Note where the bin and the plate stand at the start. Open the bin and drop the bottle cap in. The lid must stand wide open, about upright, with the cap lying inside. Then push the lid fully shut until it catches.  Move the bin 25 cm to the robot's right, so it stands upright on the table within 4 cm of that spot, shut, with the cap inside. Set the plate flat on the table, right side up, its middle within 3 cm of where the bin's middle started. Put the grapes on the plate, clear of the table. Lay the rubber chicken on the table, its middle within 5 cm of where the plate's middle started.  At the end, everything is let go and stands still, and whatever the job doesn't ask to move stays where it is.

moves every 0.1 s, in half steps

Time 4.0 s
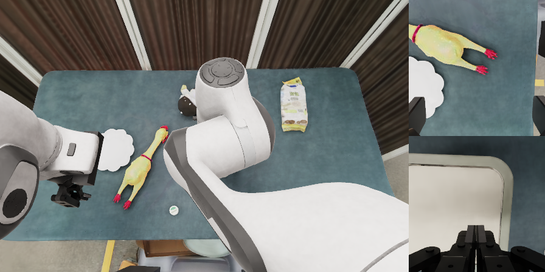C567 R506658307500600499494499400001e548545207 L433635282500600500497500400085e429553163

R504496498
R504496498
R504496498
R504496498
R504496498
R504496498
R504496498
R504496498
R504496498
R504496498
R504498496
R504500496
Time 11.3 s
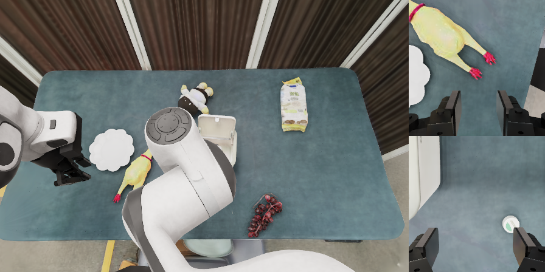C567 R486664284501600498492498400060e545545199 L422648289515598488524485404030e428546184

R455568445506504502500 L465552549482466484500
R457580451504504502500 L465552549482464484500
R459588457 L465552549484464486500
R461598463 L463552549482464486500
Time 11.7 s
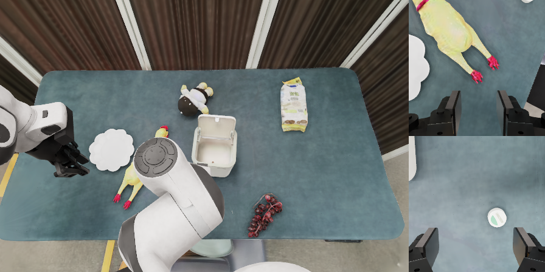C567 R480673277500600499491499400060e543545201 L417654294524596484538476411030e427544197

R465604469 L463552549482466486500
R467606473 L463552549482466484500
R467608473 L461556551482464482500
R467610471 L457560551478462482500
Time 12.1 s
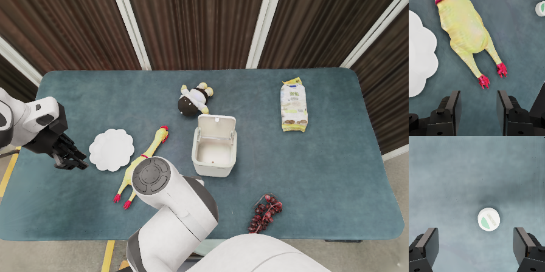C567 R476686273500600499491499400060e540547212 L412661300533593483549467419030e424545210

R471590475 L463550543480468484500
R474578477 L459554545478464482500
R478566482 L457558551476460481500
R482546490 L453564555474456479500
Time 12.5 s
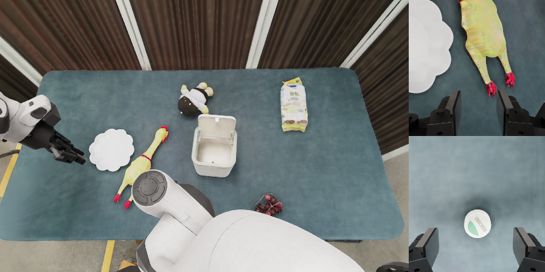C567 R474696269501600499491499400060e537550221 L406668305544588482560457432030e421548224

R486530496 L445570557474454477500
R486518500 L443574559472454477500
R488510502 L443576561472454477500
R488508504 L443576563472454477500
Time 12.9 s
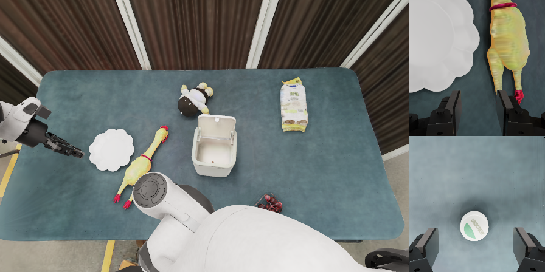C567 R474698269501600499491499400060e536551224 L398678311556581484568443453030e415556239

R488508502 L443574563474454477500
R490508500 L445570561474456477500
R492508498 L449564557476460477500
R496506500 L459552549480468480500
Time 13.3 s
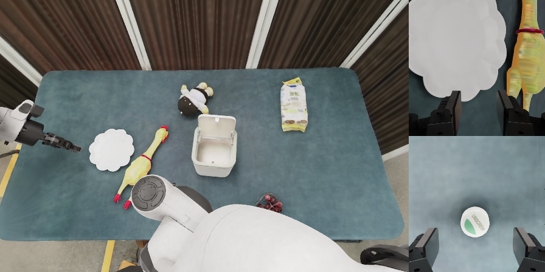C567 R472699269500600500491500400060e536552224 L390687318567573489569433474030e408567251

R498504502 L465544543484472484500
L473534539486476486500
L481526534488478486500
L483522530490482488500
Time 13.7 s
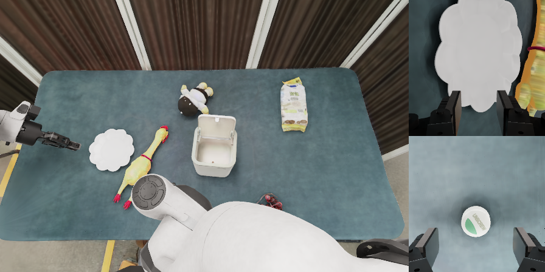C567 R472700269500600500491500400060e535552225 L386693322572569492568428486030e403574257

L487520526492484488500
L490514520494488490500
L492514518494490490500
L492512520494490490500
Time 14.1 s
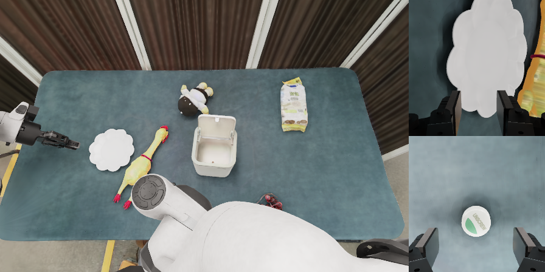C567 R472700269500600500491500400060e535552225 L384694324573568494567426491030e401577258

L492514522494488490500
L490516522494486490500
L494514518494490492500
L496510514496492492500
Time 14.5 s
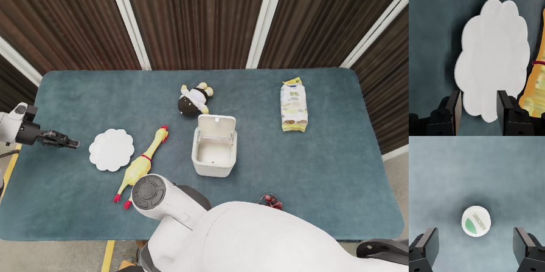C567 R472700269500600500491500400060e535552225 L383696325574567495566425494030e400579259

L500506512496494492500
L502504512498496492500
L502502512498496494500
L502504512498496494500
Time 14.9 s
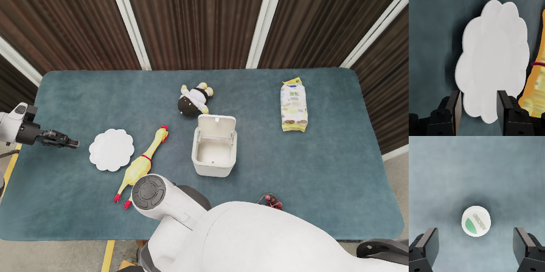C567 R472700269500600500491500400060e535552225 L383696326575566496566425495030e399580260

L500504510498496494500
L500504506
L498504504
hold
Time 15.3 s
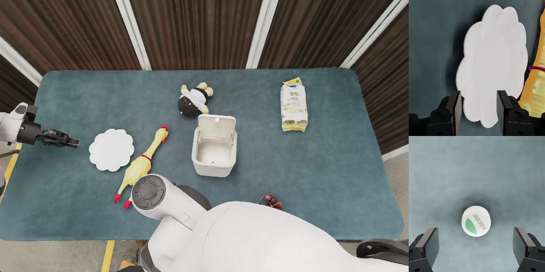C567 R472700269500600500491500400060e535552225 L383697327577564496564423497030e398582260

hold
L502496500
L502496500
L502496498
L502498498
L502498498
L502498498
L502498498
L502498498
L502498498
L502498498
L502498498
L502498498
L502498498
L502498498
L502498496
L502500496
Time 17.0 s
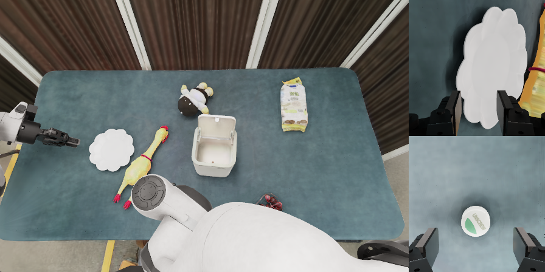C567 R472699269500600500491500400060e536552225 L383697327577564496564423497030e398582260

L502500496
hold
hold
hold
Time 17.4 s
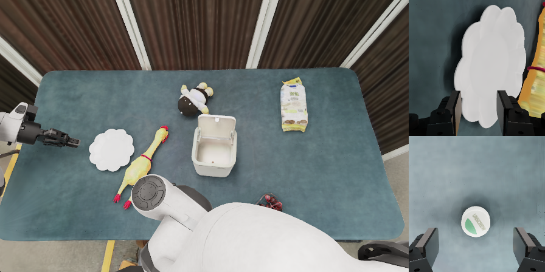C567 R472699269500600500491500400060e536552225 L383696327577564496563423497030e398581260

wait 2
R500516500
R500534500
R500546502
R496558502
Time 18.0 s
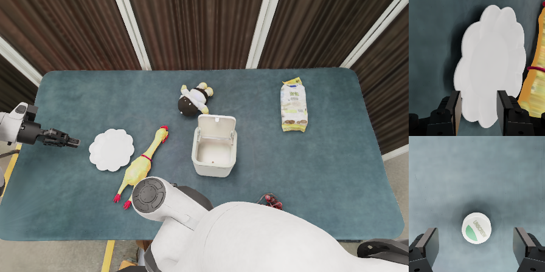C567 R474701269502600501491501400060e535552226 L383696327577564496563423497030e398581260

R490560502
R486558500
R484548500
R482540504
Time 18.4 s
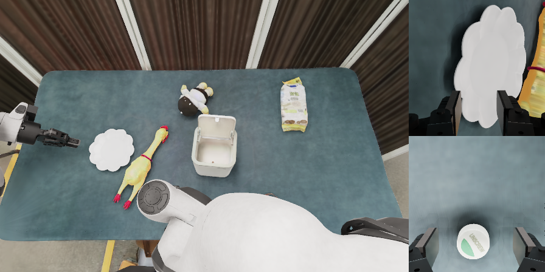C567 R475706268501600500491500400060e534554230 L383696327577564496564423497030e398581260

R480532506
R480528510
R480524510
R480522510
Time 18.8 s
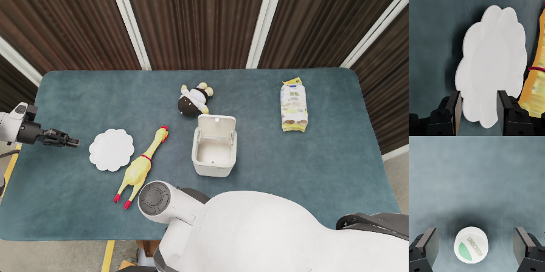C567 R475708268501600500491500400060e533555231 L383696327577564496564423497030e398581260

R480522510
R478522510
R478522510
R482520508
